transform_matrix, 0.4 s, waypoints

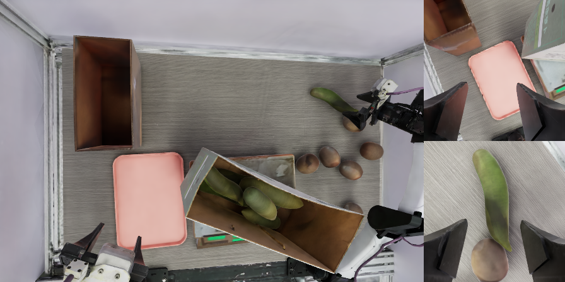R 563 -394 95, 48 51 -71, 76 -65 5, 70. L 283 290 381, 71 -29 -64, -38 -93 0, 65. Camera 455 204 852, -1 -17 -99, 0 -99 17
right matrix: 0.439 0.758 0.481 0.563 0.562 -0.650 0.511 -0.394 0.701 0.046 -0.712 0.095; gripper: 0.070
left matrix: 0.589 -0.377 0.715 0.283 -0.238 -0.926 -0.293 0.290 0.772 0.002 -0.635 0.381; gripper: 0.065

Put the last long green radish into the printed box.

right matrix: 0.444 0.758 0.479 0.590 0.562 -0.651 0.509 -0.376 0.698 0.043 -0.715 0.023
left matrix: 0.590 -0.378 0.713 0.284 -0.237 -0.926 -0.294 0.290 0.771 0.004 -0.636 0.381
